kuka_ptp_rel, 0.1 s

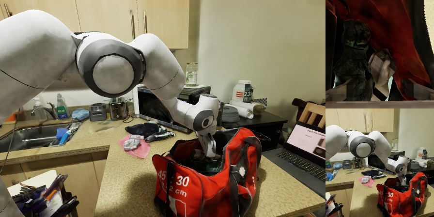R joints -24 56 17 -83 -16 140 -97, 708 -119 84, 5 5 -100, 65 76 7, 76. Camera 162 -434 515, 63 71 -33, 74 -67 -3

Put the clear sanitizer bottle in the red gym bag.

PTP_REL {A1 0.34, A2 -2.38, A3 -0.06, A4 -1.24, A5 -0.15, A6 -0.71, A7 2.38}
GRIP(77.5)
